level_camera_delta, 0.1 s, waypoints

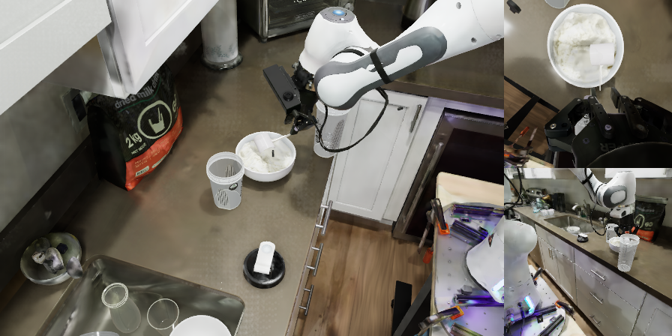R 105 714 837, -20 97 13, -39 -20 90, 33. Camera 836, 0 72 69, 100 0 0

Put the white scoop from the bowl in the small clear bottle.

R497511502500499499499
